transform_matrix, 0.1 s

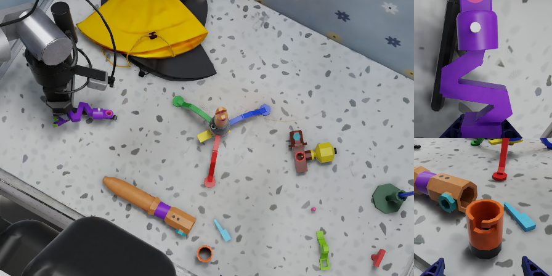R 106 -148 49, 78 56 -27, 59 -81 0, 64. L 287 329 81, -29 -18 -94, -78 -52 34, 28. Camera 191 -101 1317, 16 9 -98, 48 -87 0
right matrix: 0.219 0.586 0.780 0.106 0.155 -0.810 0.565 -0.148 0.963 -0.003 -0.269 0.049; gripper: 0.064
left matrix: 0.549 -0.783 -0.292 0.287 -0.836 -0.519 -0.181 0.329 -0.010 0.343 -0.939 0.081; gripper: 0.028

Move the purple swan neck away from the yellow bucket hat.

right matrix: 0.219 0.586 0.780 0.106 0.157 -0.810 0.565 -0.148 0.963 -0.002 -0.269 0.049
left matrix: 0.557 -0.740 -0.376 0.261 -0.830 -0.510 -0.226 0.329 -0.024 0.438 -0.899 0.077; gripper: 0.000
